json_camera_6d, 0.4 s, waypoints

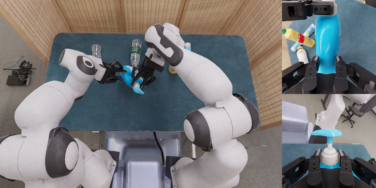R -20 -44 950, -50 81 31, -86 -39 -34, 33. L -99 -103 1006, 72 17 68, -49 82 31, 30. Camera 1156, 1 -31 -95
{"right": {"position": [-0.020, -0.044, 0.950], "rotation": [0.148, 0.436, -0.888, -0.856, -0.394, -0.336], "gripper": 0.033}, "left": {"position": [-0.099, -0.103, 1.006], "rotation": [0.502, 0.549, -0.668, -0.486, 0.819, 0.307], "gripper": 0.030}}

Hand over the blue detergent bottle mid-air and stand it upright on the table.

{"right": {"position": [-0.020, -0.044, 0.949], "rotation": [0.153, 0.436, -0.887, -0.856, -0.390, -0.339], "gripper": 0.006}, "left": {"position": [-0.099, -0.104, 1.006], "rotation": [0.502, 0.548, -0.669, -0.485, 0.819, 0.307], "gripper": 0.000}}
